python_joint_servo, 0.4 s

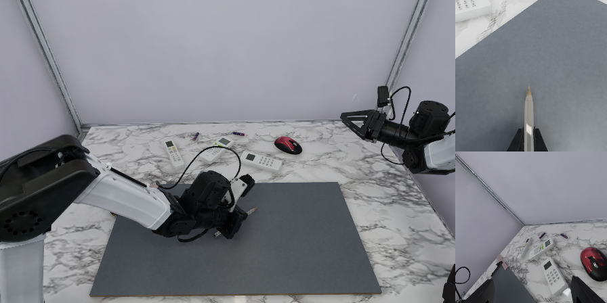R joints -6 107 49 59 -59 41, 452 -302 210, 61 80 0, 60 -46 -65, 67. L joints -57 112 55 18 -2 -7, 271 -9 47, 45 -63 -63, -78 -62 7, 7. Camera -186 36 656, 76 -2 -65, -3 -100 -1
right.servo_j([-0.096, 1.874, 0.856, 1.023, -1.026, 0.722])
right.gripper.move(0.067)
left.servo_j([-0.991, 1.959, 0.953, 0.315, -0.029, -0.119])
left.gripper.move(0.007)

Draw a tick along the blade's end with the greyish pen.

right.gripper.move(0.068)
left.servo_j([-0.897, 1.838, 0.972, 0.036, -0.069, -0.278])
left.gripper.move(0.000)
